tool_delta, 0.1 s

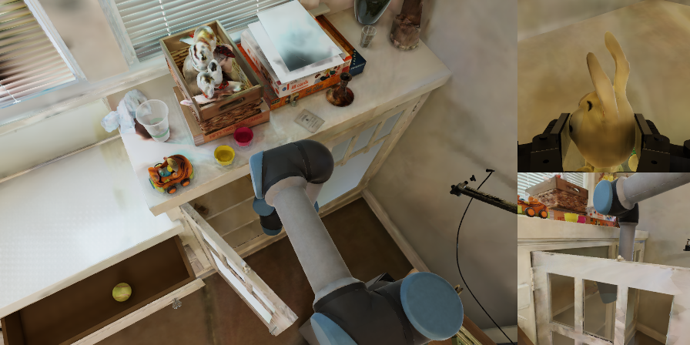R 106 1185 677, 28 42 86, 95 0 -30, 45. Camera 1256, 1 89 46, 100 -1 0

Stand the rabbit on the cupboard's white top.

R506500493500500500486
